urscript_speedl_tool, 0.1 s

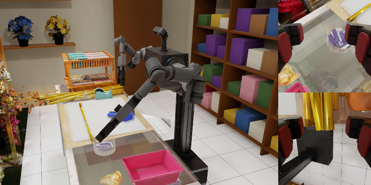R -173 764 2290, -2 90 -43, -28 41 87, 106. L -185 665 1200, -61 76 22, 34 0 94, 106. Base. Head 0 50. Camera 832, 0 34 94, 100 0 0

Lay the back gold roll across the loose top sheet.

speedl(in_tool([0.000, 0.000, 0.000, 0.00, 0.00, 0.00]), a=5) # right
rq_move(0) # right
speedl(in_tool([0.000, 0.000, 0.000, 0.00, 0.00, 0.00]), a=5) # left
rq_move(0) # left
set_base([0.000, 0.000, 0.00])
set_head([0.00, 0.00])
